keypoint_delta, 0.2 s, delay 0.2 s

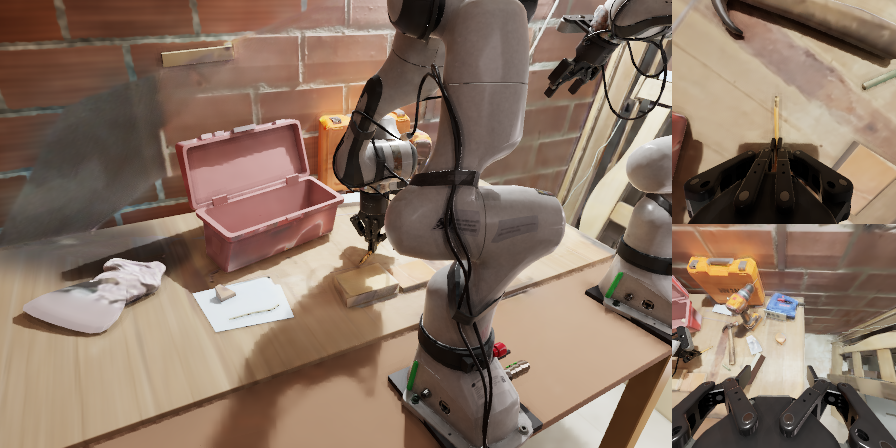R 580 249 1171, -23 87 43, 89 1 46, 90. L 99 621 1017, 1 100 0, 88 -1 -48, 6. Camera 633, 0 48 88, 100 0 0

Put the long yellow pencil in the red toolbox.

L450414511493500501508500500
